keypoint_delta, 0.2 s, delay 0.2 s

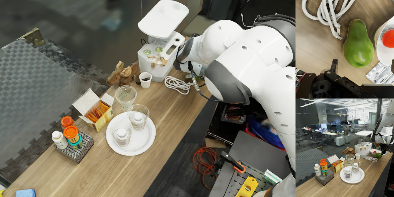R 257 890 837, 3 93 37, -16 -36 92, 82. Camera 978, 0 80 59, 100 0 0

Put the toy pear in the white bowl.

R503505511468499489532511484
